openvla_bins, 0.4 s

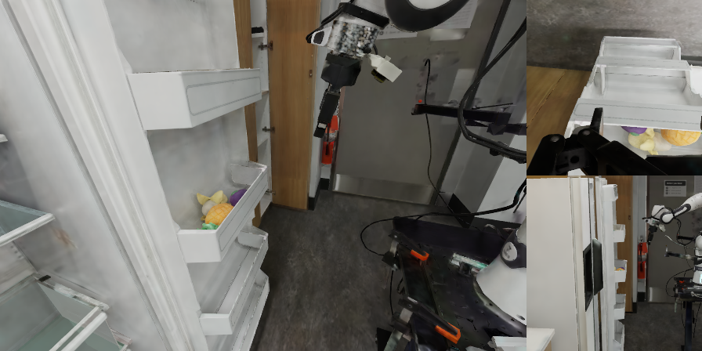R 140 -112 530, -17 80 58, -30 52 -80, 88. Camera 413, -4 -89 -45

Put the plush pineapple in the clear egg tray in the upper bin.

86 151 127 128 124 152 255
